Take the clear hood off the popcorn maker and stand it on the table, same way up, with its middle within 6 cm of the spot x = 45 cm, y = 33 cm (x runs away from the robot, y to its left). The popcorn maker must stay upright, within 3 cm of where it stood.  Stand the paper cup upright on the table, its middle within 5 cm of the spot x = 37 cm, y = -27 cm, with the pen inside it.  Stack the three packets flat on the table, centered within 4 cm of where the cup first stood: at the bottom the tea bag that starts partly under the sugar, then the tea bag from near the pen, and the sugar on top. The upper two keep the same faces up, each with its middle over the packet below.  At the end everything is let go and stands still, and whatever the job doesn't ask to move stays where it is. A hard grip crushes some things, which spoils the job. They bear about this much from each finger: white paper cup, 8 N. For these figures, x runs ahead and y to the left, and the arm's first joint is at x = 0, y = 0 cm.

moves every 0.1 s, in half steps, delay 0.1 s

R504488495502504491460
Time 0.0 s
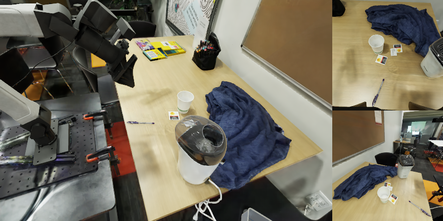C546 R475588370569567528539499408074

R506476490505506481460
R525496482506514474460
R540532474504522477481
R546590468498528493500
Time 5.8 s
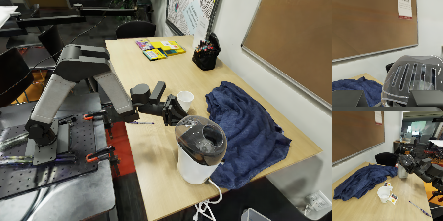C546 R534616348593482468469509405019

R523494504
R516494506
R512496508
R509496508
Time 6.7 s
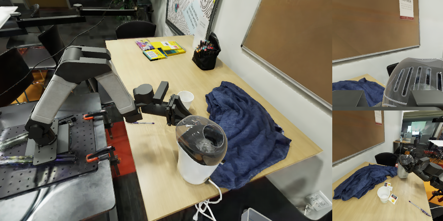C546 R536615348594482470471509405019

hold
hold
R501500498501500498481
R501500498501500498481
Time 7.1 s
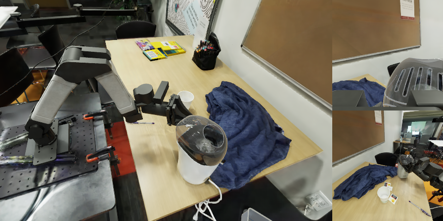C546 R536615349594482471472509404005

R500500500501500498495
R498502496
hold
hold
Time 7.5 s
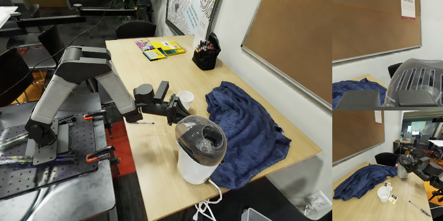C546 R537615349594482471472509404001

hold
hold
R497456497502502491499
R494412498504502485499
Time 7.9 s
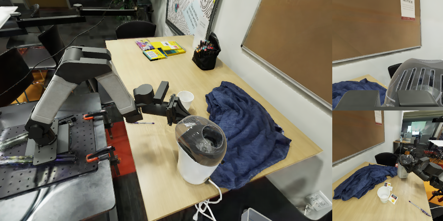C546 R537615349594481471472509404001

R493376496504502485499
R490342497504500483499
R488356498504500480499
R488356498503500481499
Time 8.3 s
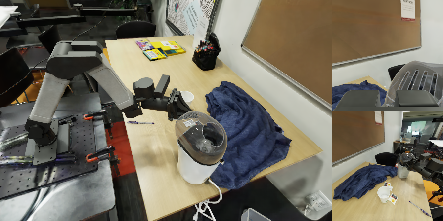C546 R536602348593480470472511405001

R488366498502500488499
R491366498502500491499
R491354498502500486499
R494388500503500484499
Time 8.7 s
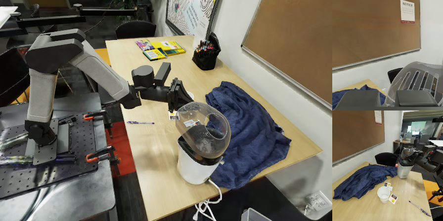C546 R536591348594482470471509405001

R496432502502500488499
R497470500
R497480500500500497499
R499486502
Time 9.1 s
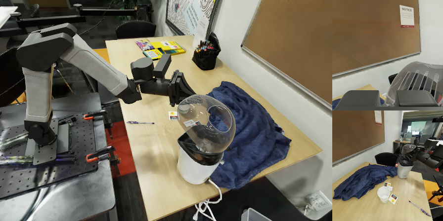C546 R536589348594481470472510405001

R499492502
R500498503500500500499
R502504501
R502504501
R500500503
R499494502
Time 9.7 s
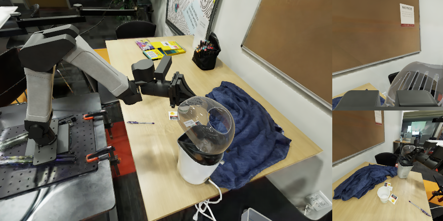C546 R537592348594483470471509405001

R499488502
R499486502
R499486502
R499486502
R499488502
R499488502
R499490502
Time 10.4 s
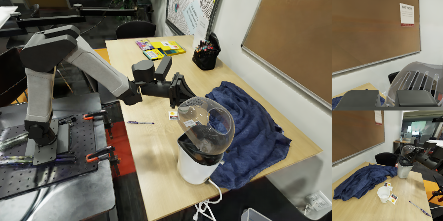C546 R537591348594482470471509405001

R499490502
R499490502
R499490502
R499490502
R499490502
R499490502
R499492502
R499490502
R499490502
R499492502
R499492502
R499492502
R499492502
R500492500
R500492500
R500496500
hold
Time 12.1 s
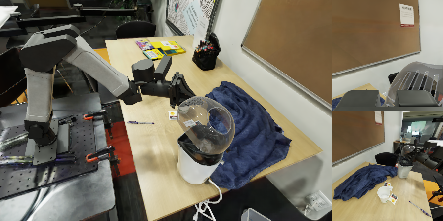C546 R537591348594482470471510405001

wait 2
R488472508501500496499
R476446516502498491499
R462454539501494493499
R453484562501490498499
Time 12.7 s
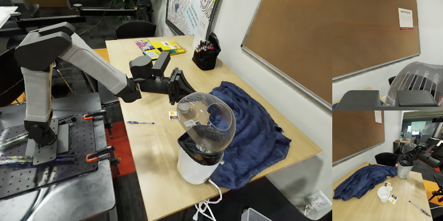C546 R535581349592476470472513405001

R462526557498492509499
R461562556496492517499
R456574555496494520499
R454568555496494517499
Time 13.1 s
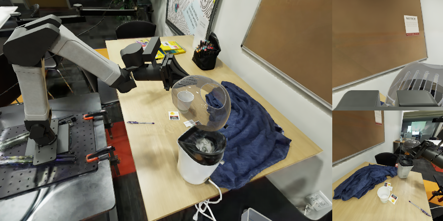C546 R528580362594476475478515404001

R449560564497492516499
R447558565497492516499
R449556557496494515499
R448558558496492515499
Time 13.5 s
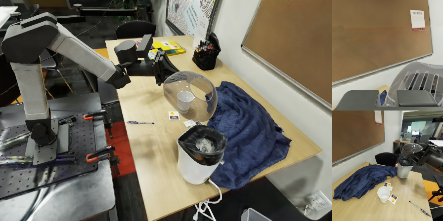C546 R522582373596478480483515403001

R448560558494494516499
R449558554494494516499
R448556558494494516499
R447558557494494516499
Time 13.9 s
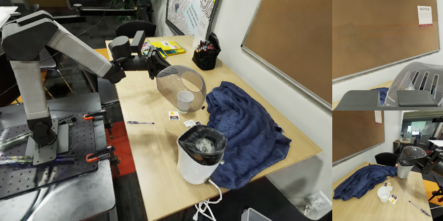C546 R515583384597481485488515402001

R449560554494494516499
R452576551490494518499
R456588549488494521499
R458602553485494524499
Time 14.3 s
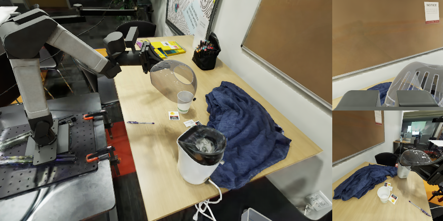C546 R508585395598483490492516402001

R468600541485496521499
R464600546486494520499
R460598553487494518499
R457592558489492517499
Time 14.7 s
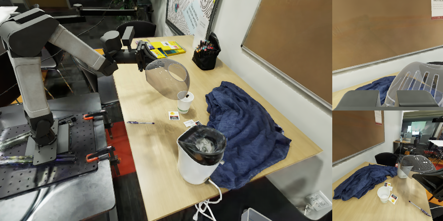C546 R502590405599487495496513401001

R454592563489492517499
R457590563490494515499
R461584559491494514499
R463580563492494512499
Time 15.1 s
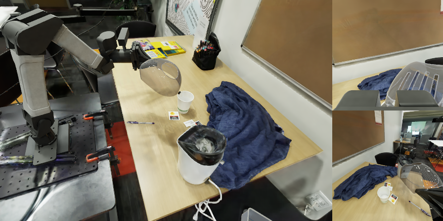C546 R495596414600491500501510401001

R461574564495494509499
R463572563494494508499
R461580564494494508499
R461582564492494506499
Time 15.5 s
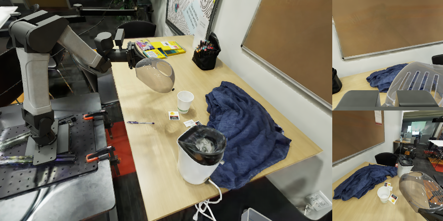C546 R488601425600492505506511401001

R462582560491494508499
R460584560489494509499
R458582562491494508499
R461582559492494506499
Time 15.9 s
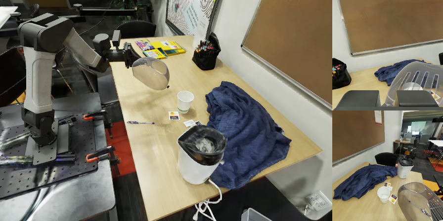C546 R482606435599493509509512401001

R458586559489492507499
R458588559489492507499
R461584556490494505499
R458584559490492505499
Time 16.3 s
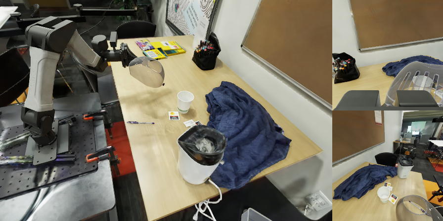C546 R476612446599493514514511402001

R457588560489492507499
R458586556489494507499
R457588558489492507499
R457592558488492505499
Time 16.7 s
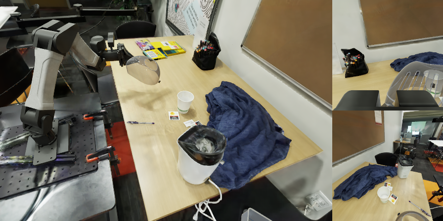C546 R469616457598494519519512403001

R459592555488492505499
R458598553488492505499
R458602553488494505499
R464598543488494505499
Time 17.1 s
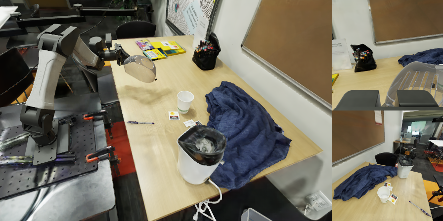C546 R463622467597494523523512403001

R467612533488494505499
R471624528489496504499
R481612516489498504499
R485622503487498502499
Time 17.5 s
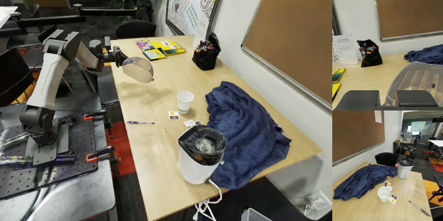C546 R459631474596495526526511404001

R488624495489500504499
R490630494489500504499
R486636488487498502499
R486614486487498502499
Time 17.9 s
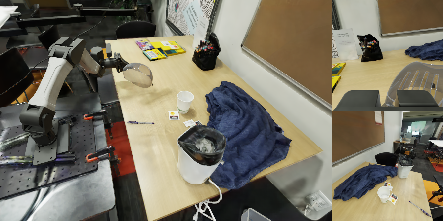C546 R458641475597495526526512404001

R486604486487498502499
R486592488490500502499
R486590488490500502499
R487586484487500502499
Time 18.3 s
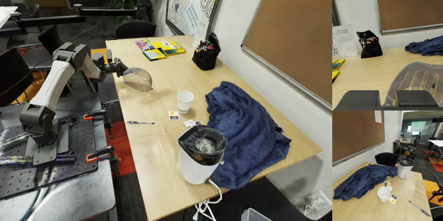C546 R457647475597495526526512404001

R489586483485498503499
R489582483487498502499
R490580484487498502499
R489584483487500502499
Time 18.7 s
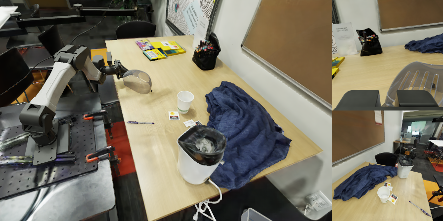C546 R457651475597495526526512404001

R489584483487500502499
R487584481487498502499
R487582481487498502499
R488582480485498503519
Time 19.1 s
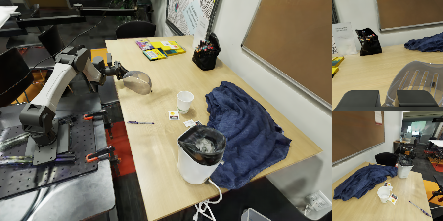C546 R457652475597495525525512404001

R490578481485498503519
R491574479486498504516
R491572479487498502500
R491572479487498502500
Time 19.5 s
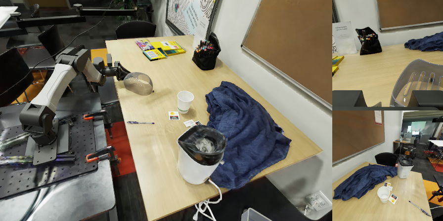C546 R456654475597495525525512404021

R493566481487498502500
R493544486490498502500
R497516495
R498504499
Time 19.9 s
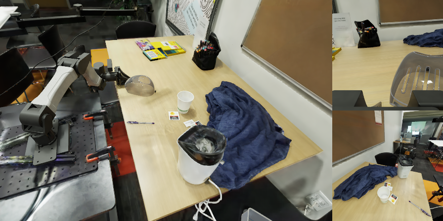C546 R456662473597497526526507404021

hold
R498504499
R498504499
hold
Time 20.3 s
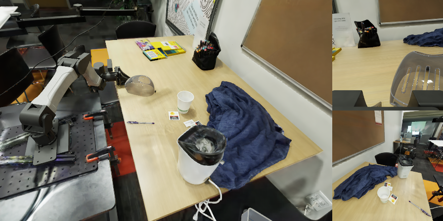C546 R456662473597497526526507404021

hold
hold
hold
hold
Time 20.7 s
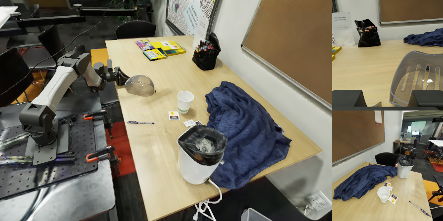C546 R456662473597498526526506404021

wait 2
R485498496500504500500
R471498494500508500500
R452498491502510501500
R442498488502514501500
R442500485502514501500
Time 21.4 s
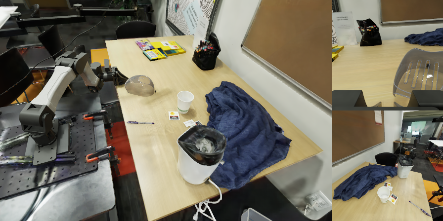C546 R448663473596498526526506404021

R445498485502512501500
R470450495510510501500
R492404506517510501500
R508362509518508500500
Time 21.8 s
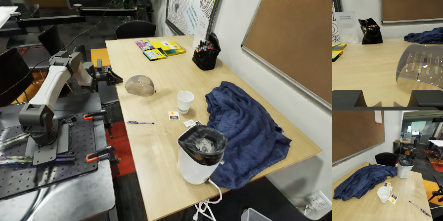C546 R439663472597499526526504403021

R511326515524506499500
R511358512521504500500
R517378499514502499500
R523398482504502498500
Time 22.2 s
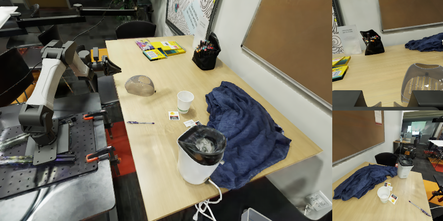C546 R439641474597496525525513404021

R536404470498500499500
R550394469
R568402463508500496540
R577420458510500498540
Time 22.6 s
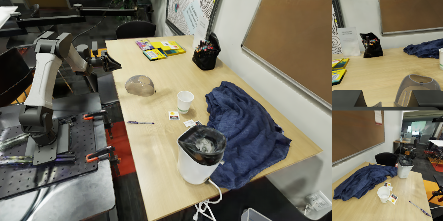C546 R444632469596497526526510404035

R560448467505500497539
R560464467504500498517
R562468464505498497505
R568464460508500496500
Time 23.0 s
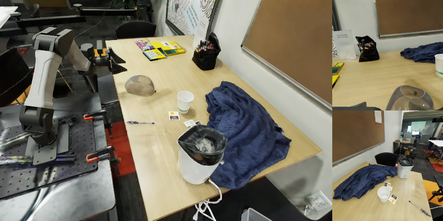C546 R452631462596497527527508404074

R579458456508502496500
R578458454508500496500
R573458457511498496500
R575458458511498496500
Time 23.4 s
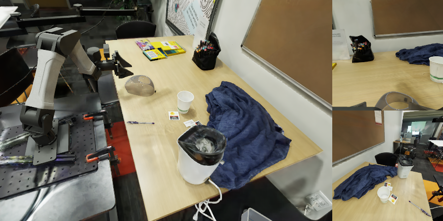C546 R464631453597497526526507404074

R575462458508498496500
R570460460510498495500
R575458458510498495500
R576460457510498495500
